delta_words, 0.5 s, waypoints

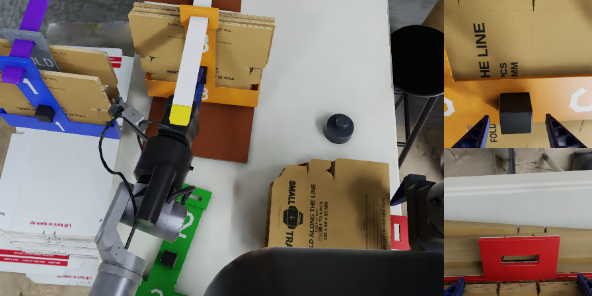R 315 802 146, -10 100 0, -10 -1 -100, 95. L -44 748 427, 25 10 96, 1 -99 11, 50. Camera 891, 0 93 36, 100 0 0

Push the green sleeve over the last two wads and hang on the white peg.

R tipaway 0 open 1 L left 11 down 23 near 136 tipnear 32 cw 3 tipleft 8 open 1
